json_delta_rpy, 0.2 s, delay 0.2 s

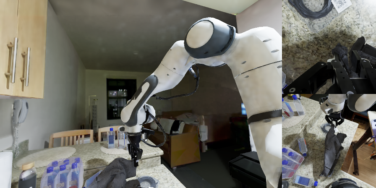R 547 31 204, 0 -1 -100, -99 14 0, 23. Camera 19 413 525, 76 -64 9, -64 -77 -3

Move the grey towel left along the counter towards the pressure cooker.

{"arm": {"position": {"x": 15.1, "y": -5.8, "z": -19.8}, "grip": 0.01}}
